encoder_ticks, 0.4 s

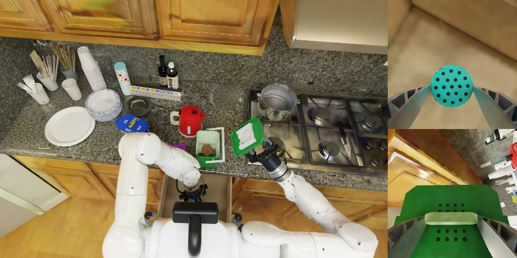R joints -53 2 16 -106 162 48 59, 420 -224 264, 56 70 44, -6 57 -82, 64. L joints -27 -92 60 -106 -42 -3 -24, 267 -6 -122, -15 -14 -98, -42 91 -6, 59. Camera -104 6 1113, 55 1 -83, 3 -100 1
1448,2066,2227,845,3892,2594,2722,64,1742,1004,2732,837,1575,2012,1773,59

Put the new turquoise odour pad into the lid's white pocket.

1456,1990,2235,878,3884,2577,2727,23,1645,1077,2729,775,1609,1960,1787,18
